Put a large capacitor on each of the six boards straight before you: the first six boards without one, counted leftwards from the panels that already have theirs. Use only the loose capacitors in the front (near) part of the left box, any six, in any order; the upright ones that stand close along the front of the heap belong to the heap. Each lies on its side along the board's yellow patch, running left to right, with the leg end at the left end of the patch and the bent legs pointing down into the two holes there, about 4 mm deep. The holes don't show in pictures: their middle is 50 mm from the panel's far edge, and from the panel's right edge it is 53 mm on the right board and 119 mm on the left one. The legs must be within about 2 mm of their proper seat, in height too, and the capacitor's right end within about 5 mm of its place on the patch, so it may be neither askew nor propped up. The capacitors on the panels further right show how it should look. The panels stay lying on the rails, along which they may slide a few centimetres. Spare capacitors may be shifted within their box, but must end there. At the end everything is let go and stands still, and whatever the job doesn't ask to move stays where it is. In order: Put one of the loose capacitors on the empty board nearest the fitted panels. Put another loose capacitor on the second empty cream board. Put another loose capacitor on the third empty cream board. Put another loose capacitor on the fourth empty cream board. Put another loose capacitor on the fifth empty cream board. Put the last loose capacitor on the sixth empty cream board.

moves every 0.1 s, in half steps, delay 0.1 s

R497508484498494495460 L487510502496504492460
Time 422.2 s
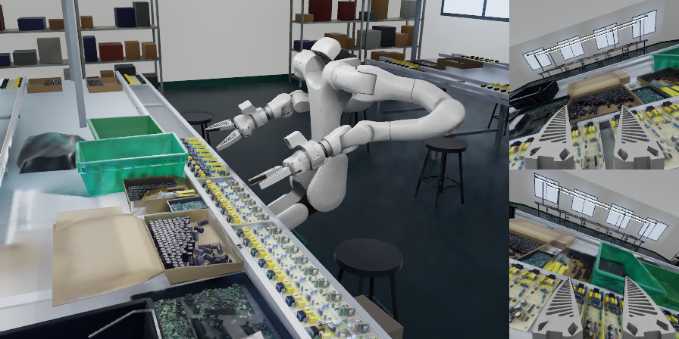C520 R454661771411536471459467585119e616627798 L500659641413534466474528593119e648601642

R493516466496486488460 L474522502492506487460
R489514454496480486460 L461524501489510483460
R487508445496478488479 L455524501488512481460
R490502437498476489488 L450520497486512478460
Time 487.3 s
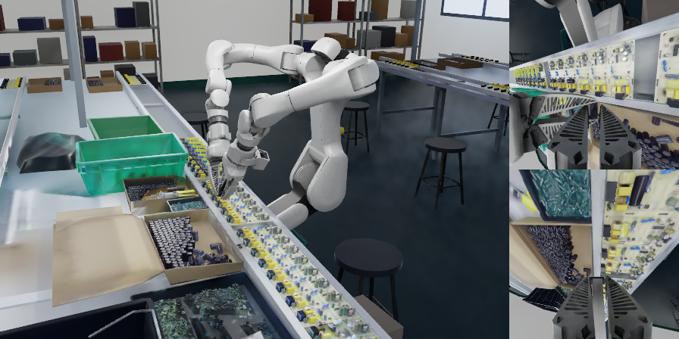C520 R472677661506578438593519532034e466587794 L472673662468584545519552417026e565557613

L508468477503484484500
R500494506505506493500 L502478469502474477500
R500488511508512488500 L499490461500466470500
R495484513516520478500 L491498452497460467500
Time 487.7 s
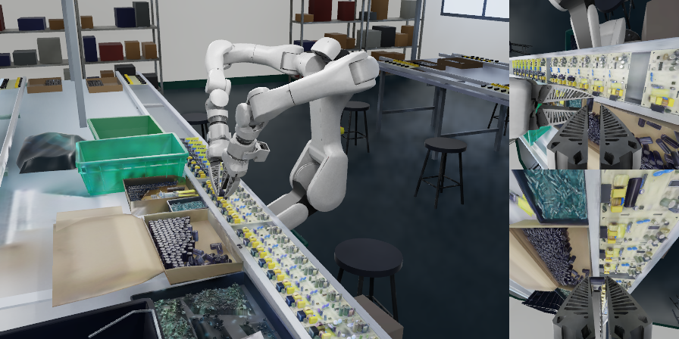C520 R473677662508580440595513529034e466586793 L474670657475588541542548423026e563553615

R495488513523528472500 L485504446495458466500
R496490518529536466500 L484510442494456468500
R497494520534542463500 L486516442494456468500
R497496522536546468500 L488520443492454468500
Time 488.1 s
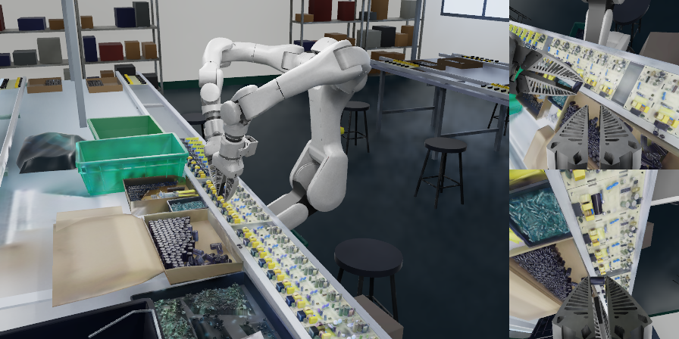C520 R474676667516587454599483504034e467583784 L471672645485593532573532440026e552548620

R500498523540548471500 L488524443490454469500
R502500526540550476500 L488528443489454471500e449516520
R498506529540552482500 L488528443489452471500e447522520
R498508531539554490500 L489534445487452470500
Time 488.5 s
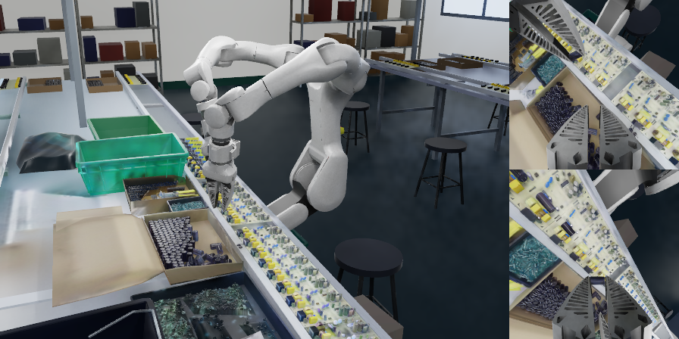C520 R476676673521594472587469461034e468578772 L469677633497597523594511467026e541550626

R498508531539556499500 L489536447485452471500
R495508528535562508500 L489538452483452475500
R495510532533566516500 L491538452483452477500
R497514533526560522500e511448500 L493538459484456480500
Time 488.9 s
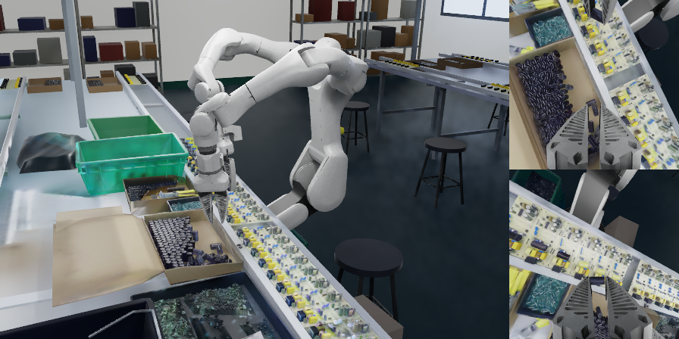C520 R477679680513599489561484422034e471570767 L467684621509599512600491501026e529555632

R500516532520554522500e510464495 L495540466484460480500
R509526529511540517500 L498544480486468485500
R507534530508528513500 L501546490489474488500
R505542523506514506500 L504546499494486494500
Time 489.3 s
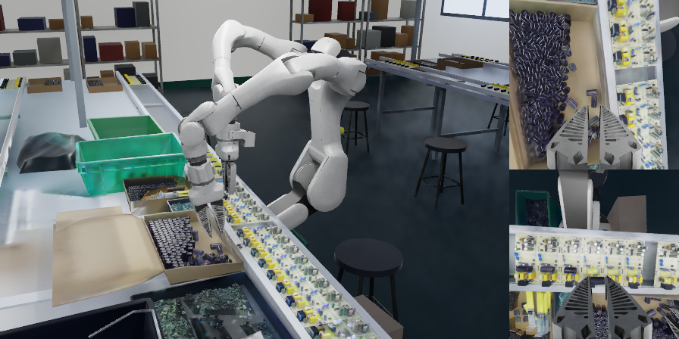C520 R477685686498600498536498407034e472564766 L467692614518598506595481525026e521562638

R503544510 L506544506e482522515
R503530503 L504526508
R502510501 L497508508
L493500508
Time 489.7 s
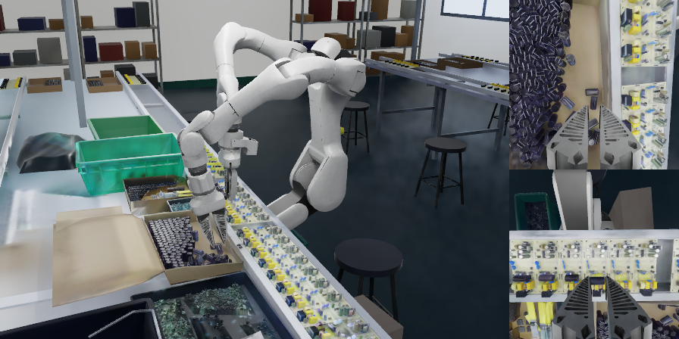C520 R478690687498600499534500406034e472565765 L469697614519598504594480528026e518566640

L494500506
L494500506
L495500507
L496500505
L497500503
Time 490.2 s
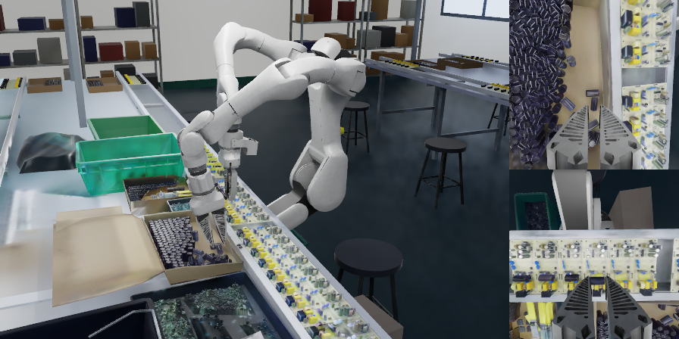C520 R478690687497600499534500406034e472565765 L469698615519598505594480527026e518566640

hold
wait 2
R501504498 L499504502500508500500
R499510497 L499508502500518500500
R498508499 L501508498500516500500
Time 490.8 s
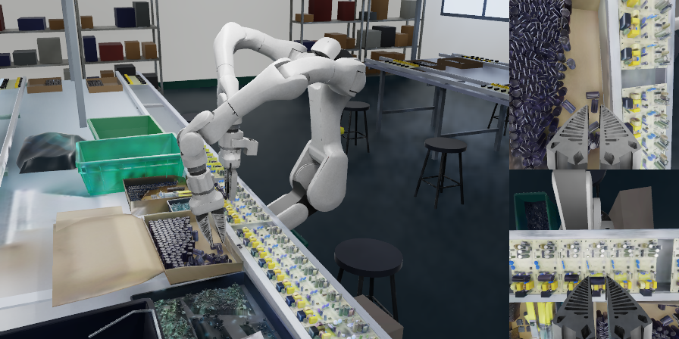C520 R478691687497600499534500406034e473565764 L468698616519598505595481524026e518566640

R499508502 L504508495498508499500
R499508502 L505510493
R499510502 L506512494
R499506502 L506510494
